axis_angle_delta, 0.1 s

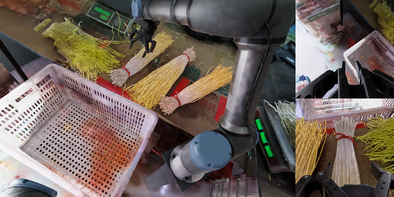R 581 -340 102, -26 53 -81, 90 44 0, 87. L 382 365 419, 46 -3 -89, 0 -100 3, 26. Camera 9 1 690, 42 -38 -83, -46 -87 17

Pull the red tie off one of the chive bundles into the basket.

right position: 0.0 0.0 0.0
left position: 2.8 -1.2 -0.1; rotation: -0.81 0.52 0.27 4.1; gripper: 2.6
